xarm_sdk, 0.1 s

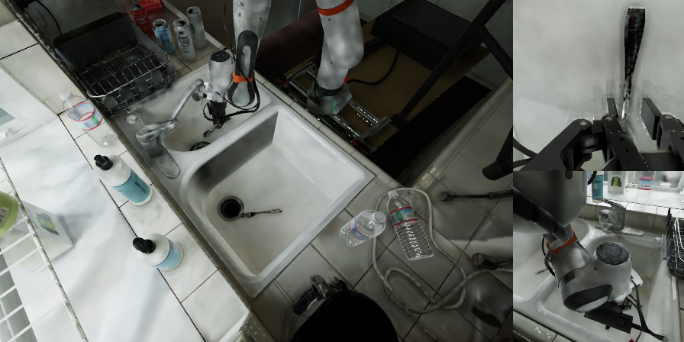R 438 -237 -176, 19 -4 -98, -7 100 -5, 30. Camera 737 434 723, -28 -36 -89, -78 62 0
arm.set_servo_cartesian([438.0, -236.7, -176.5, -177.1, 10.5, -175.7])
arm.set_gripper_position(288)

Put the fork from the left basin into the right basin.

arm.set_servo_cartesian([430.8, -228.4, -121.1, -177.1, 10.9, -177.0])
arm.set_gripper_position(290)
